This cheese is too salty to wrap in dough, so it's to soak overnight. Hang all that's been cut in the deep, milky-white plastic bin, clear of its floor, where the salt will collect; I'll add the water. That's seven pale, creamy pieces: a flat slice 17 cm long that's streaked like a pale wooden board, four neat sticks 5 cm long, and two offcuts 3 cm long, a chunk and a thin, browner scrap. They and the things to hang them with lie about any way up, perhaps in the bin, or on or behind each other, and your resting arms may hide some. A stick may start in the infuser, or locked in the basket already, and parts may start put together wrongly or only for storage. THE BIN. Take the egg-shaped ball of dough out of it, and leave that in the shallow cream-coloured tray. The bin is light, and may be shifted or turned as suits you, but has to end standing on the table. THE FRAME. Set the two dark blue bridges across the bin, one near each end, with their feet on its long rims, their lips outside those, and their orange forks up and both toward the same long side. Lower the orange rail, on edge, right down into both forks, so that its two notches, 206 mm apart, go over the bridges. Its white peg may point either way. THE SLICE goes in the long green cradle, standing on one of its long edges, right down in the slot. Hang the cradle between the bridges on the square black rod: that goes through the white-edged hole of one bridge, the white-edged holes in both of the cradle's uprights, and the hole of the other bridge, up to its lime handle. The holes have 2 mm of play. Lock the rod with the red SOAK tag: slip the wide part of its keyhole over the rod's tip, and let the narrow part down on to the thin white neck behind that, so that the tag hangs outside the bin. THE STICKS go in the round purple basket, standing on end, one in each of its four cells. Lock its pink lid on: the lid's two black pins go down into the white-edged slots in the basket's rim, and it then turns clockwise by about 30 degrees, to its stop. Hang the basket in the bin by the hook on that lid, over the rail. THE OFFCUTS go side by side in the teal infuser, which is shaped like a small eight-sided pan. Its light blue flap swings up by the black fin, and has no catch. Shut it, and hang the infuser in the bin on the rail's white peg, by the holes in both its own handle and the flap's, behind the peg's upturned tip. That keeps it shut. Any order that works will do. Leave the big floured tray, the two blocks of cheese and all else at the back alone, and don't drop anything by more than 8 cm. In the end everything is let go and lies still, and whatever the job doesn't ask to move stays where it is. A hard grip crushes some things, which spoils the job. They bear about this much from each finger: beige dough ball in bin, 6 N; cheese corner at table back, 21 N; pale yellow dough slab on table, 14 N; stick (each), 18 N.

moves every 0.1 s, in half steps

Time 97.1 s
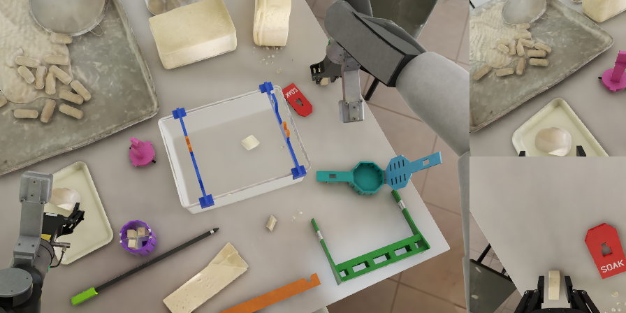C571 R550738377498599516401500489026e579639301 L411724300488572568597522494070e456703187

R500518500
R498518499
R499514498
R499510496
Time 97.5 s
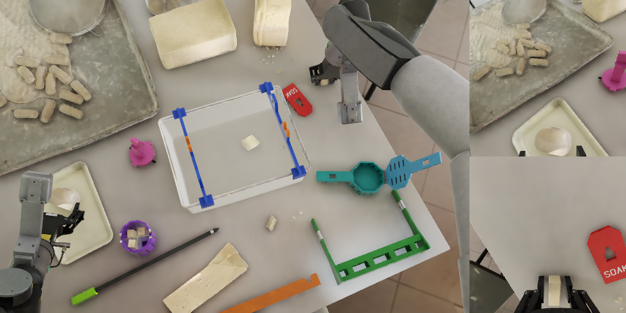C571 R550741377498599516401500489026e577641301 L411724300488572568597522494070e456703187

R499506498
hold
hold
hold
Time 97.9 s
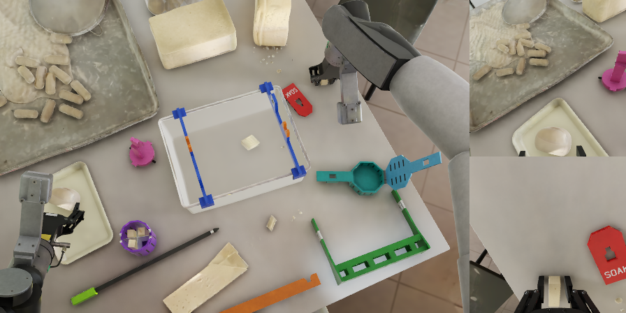C571 R550741377499599516401500489026e576641301 L411724300488572568597522494070e456703187

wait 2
R501500498500500500495
R500500500500500500495
R500498500500500500492
R500498500500500500492
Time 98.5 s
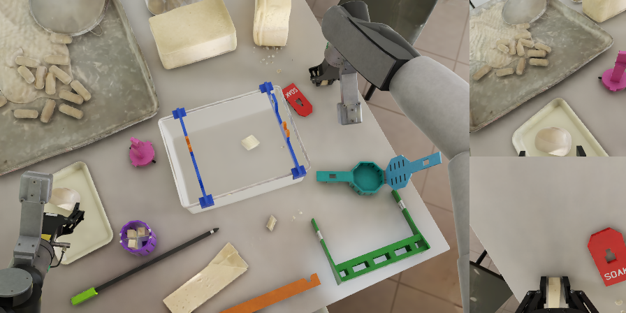C571 R550741377499599515401500489019e576641301 L411724300488572568597522494070e456703187

R500500500500500500492
R499500502500500500493
R500500500500500500495
R501500498
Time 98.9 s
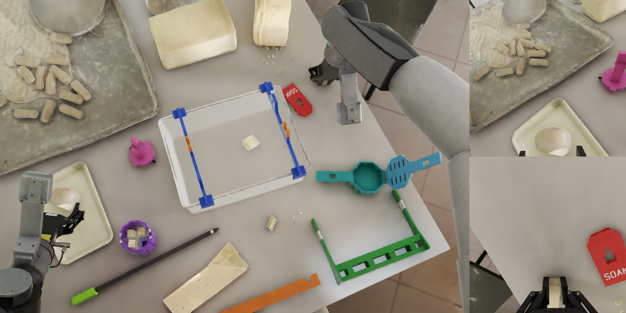C571 R550741377499599515401500489014e576641301 L411724300488572568597522494070e456703187

hold
R501498502502500501507
hold
hold
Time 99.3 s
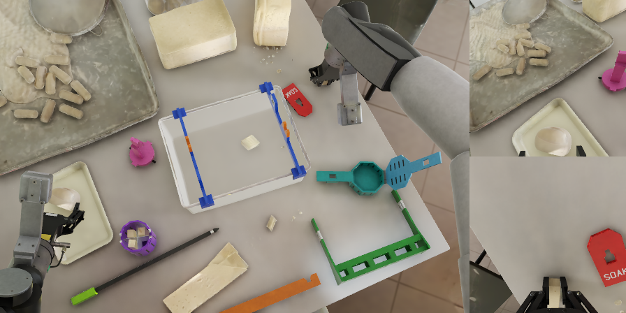C571 R550741377498599516401500489014e577641301 L411724300488572568597522494070e456703187

hold
hold
R497464497498502501500
R492430493497504503500
R471402483493510510500
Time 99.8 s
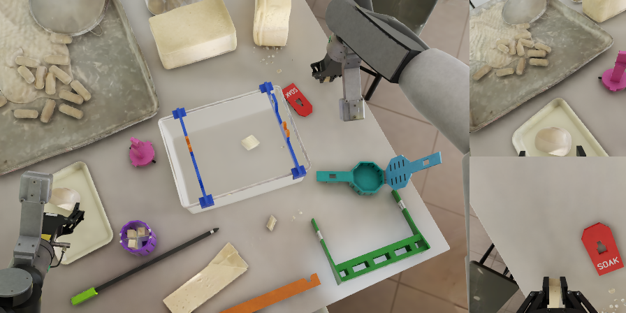C571 R550733375498599513400499492014e580636301 L411724300488572568597522494070e456703187

R456396466487514517500
R449392460486514519500
R451392461487516517500
R447394460486518519500
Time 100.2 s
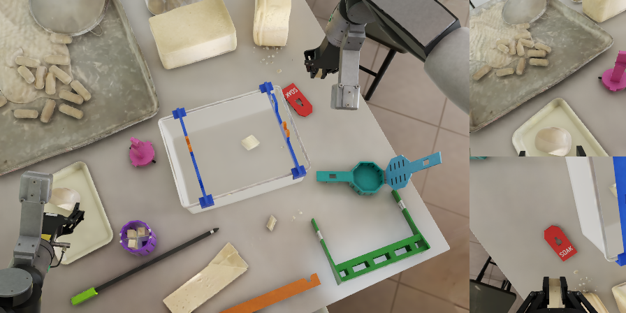C571 R540713366487599502401487505014e586625300 L411724300488572568597522494070e456703187

R446398457484518518500
R444410450482520520500
R438420447481520522500
R442444448482520520500
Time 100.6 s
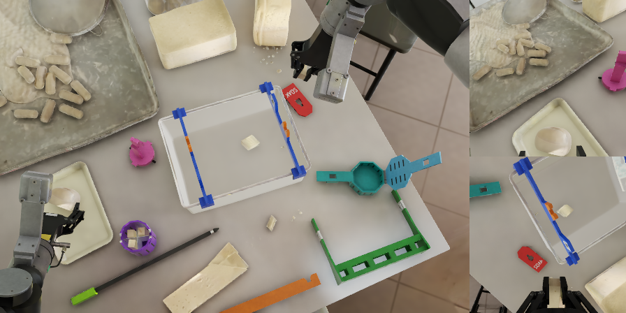C571 R529696355473596492406476523014e590617298 L411724300488572568597522494070e456703187

R445460451484518518500e513472489
R459476461487514515500e509476492
R465486463486514513500
R455494454483518516500
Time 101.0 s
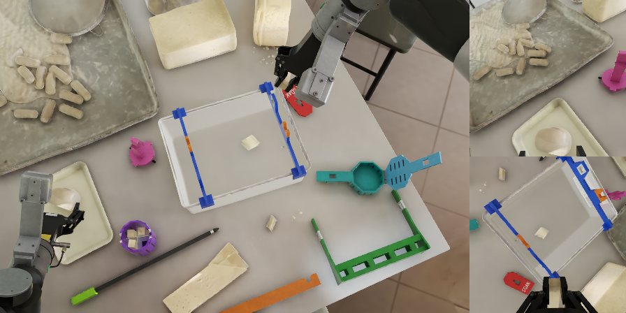C571 R519692347461591485413468537014e593614296 L411724300488572568597522494070e456703187

R462498460486514513500
R460496459485514515500
R449494452482518518500
R462498460485514515500
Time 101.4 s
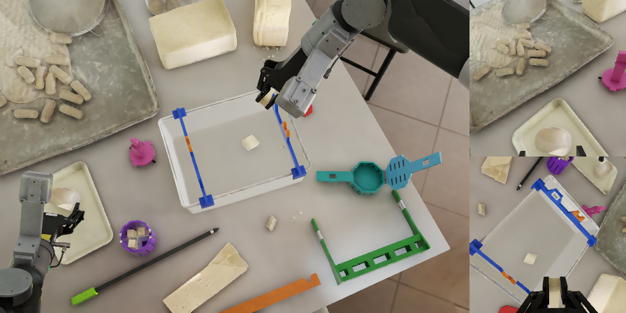C571 R511691339450584481421465551014e597615295 L411724300488572568597522494070e456703187

R460500457485514515500
R451498453482518518500
R460500457485512515500
R462500458485514515500
